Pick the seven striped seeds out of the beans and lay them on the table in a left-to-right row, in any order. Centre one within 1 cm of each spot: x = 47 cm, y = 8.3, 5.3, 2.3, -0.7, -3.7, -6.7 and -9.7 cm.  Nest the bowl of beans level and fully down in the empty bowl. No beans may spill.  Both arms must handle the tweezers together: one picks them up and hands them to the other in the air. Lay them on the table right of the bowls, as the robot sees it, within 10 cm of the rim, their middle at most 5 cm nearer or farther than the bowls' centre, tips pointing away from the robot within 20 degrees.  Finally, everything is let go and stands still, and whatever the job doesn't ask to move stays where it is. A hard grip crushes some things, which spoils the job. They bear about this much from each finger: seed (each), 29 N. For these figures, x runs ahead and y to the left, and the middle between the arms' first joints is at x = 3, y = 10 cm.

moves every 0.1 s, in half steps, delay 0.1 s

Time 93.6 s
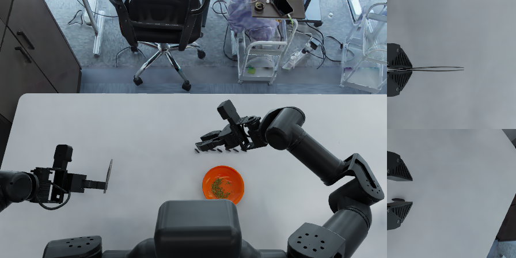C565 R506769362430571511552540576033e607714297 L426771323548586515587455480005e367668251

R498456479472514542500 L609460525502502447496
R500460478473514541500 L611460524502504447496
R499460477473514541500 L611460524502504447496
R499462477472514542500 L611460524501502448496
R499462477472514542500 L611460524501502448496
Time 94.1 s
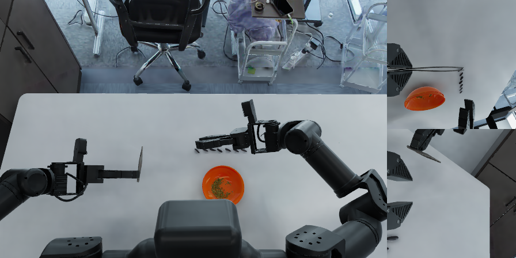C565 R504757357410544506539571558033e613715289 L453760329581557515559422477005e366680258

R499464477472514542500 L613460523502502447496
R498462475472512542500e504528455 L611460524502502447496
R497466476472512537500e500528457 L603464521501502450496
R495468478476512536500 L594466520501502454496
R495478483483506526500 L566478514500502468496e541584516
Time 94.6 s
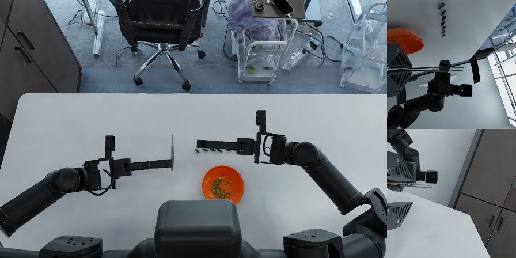C565 R504745352401510511513593535034e615720278 L482749335598512513515405474005e371705268

R497490486489504515500 L541486511501500480496e531560507
R498494494494502507500 L515492511501498491496
R498498494 L504498505
hold
hold
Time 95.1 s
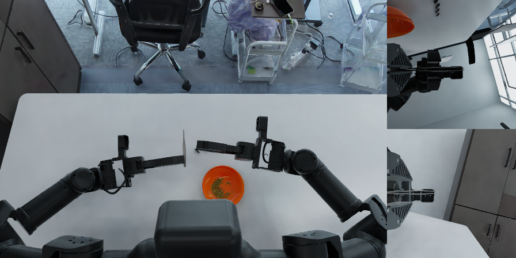C565 R503741349401497514501597526034e615722274 L492746337599496513499403474005e377717271

hold
R480500499
R463500500
R450496499
R448496499
R459496499
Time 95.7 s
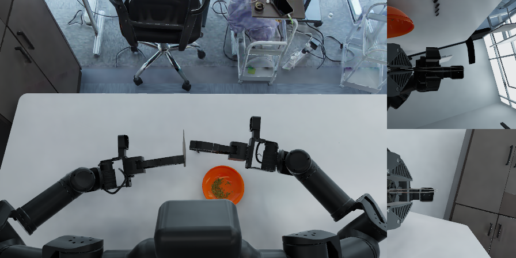C565 R496742349401498514502597525034e612725275 L492745337599496513499403474005e377717271

R469496498
R485498500501500502467
R493498499501500502467
R498500501500500500476
R497500499500500500495
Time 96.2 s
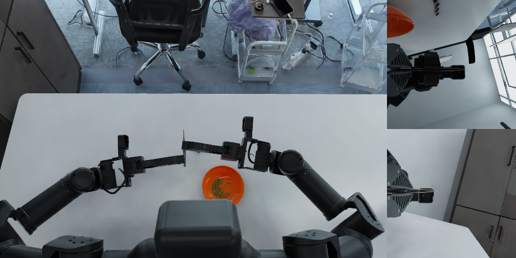C565 R491742349401497514501597526006e609728277 L492745337599495512499404474005e377717271

R497500499500500500495
R497500499500500500495
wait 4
L499500498500500500524
L499500498500500500524
L500500500500500500520
L500500500500500500508
hold
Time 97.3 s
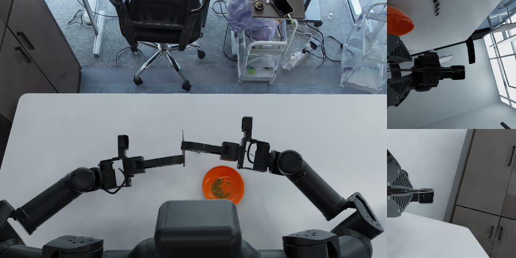C565 R491741349401497514501597526007e609728277 L492745337599496512499404474027e377717271

hold
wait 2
R522500500 L487500501
R543502500 L476500499
R566514493497504477495 L452502500
R579524483493506455495 L437502499
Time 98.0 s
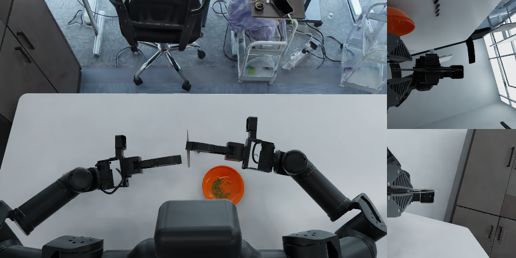C565 R497742349401500514504597525007e613724275 L489745337599495512498404474028e376715270

R589522475493504447495 L423504501
R592526471494504442495 L420502500
R592528471493506440495 L425502500
R592524471494506442495e537404481 L433502499
R592524471494504442495e526416485 L452502500
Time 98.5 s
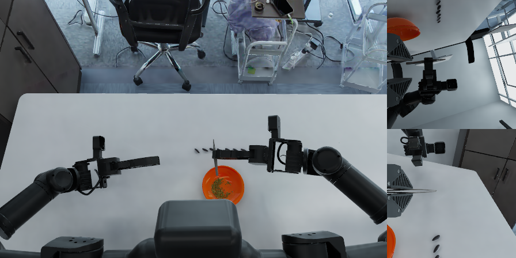C565 R517749343412544518547587517007e627702270 L472745336599495512498404474028e371707267

R589526470494504442495 L468502502
R590524472494504442495 L486500502
R589520475494506442495 L494502502
R589524475494506442495
R589530475492504443495
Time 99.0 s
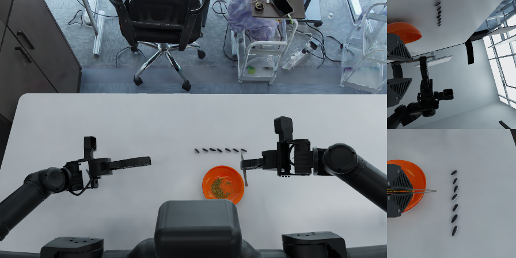C565 R545758335455588517589545507007e631688268 L465746336599496513499404474028e370704266

R571548478493504447495
R552562483496502452495
R519588488497500465495
R496608495499500477495
R489590494498500490495
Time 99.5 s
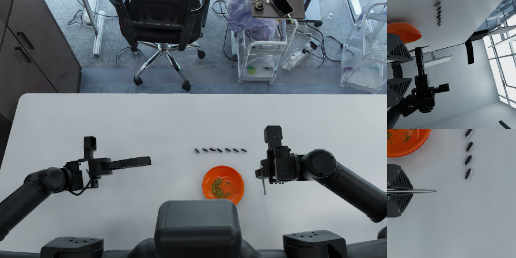C565 R561776332498599514600502503007e627702272 L465745336599496512499404474028e370704266

R492564490
R497538499
R499526496
R497512499500500500519e501494504
R499504498500500500519e504490505
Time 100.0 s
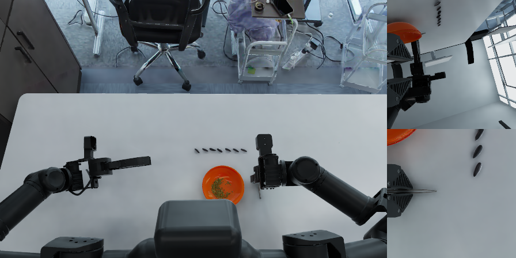C565 R560788331500599513600499502007e623710273 L465745336599496512499404474028e370704266

R500500500500500500515
R502500499500500500506
hold
hold
hold
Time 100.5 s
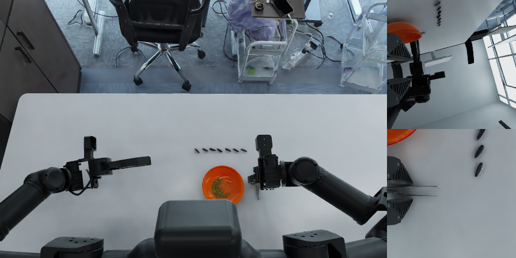C565 R560788331500599513600499502024e624709273 L465745336599496512499404474028e370704266

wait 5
R499482503
R499464503
R501428504
R501402504
R501394508
R501398508
